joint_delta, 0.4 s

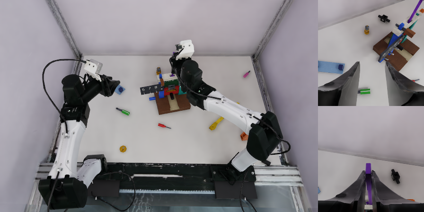R joints 43 91 73 19 30 0, 421 -27 353, 97 22 3, 22 -98 0, 8. L joints 4 54 50 -7 37 1, 319 232 319, 82 -55 -15, -54 -84 11, 36. Camera -185 27 990, 49 1 -87, 1 -100 -1

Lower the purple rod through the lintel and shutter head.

R499506475534499500492 L500500500500500500499
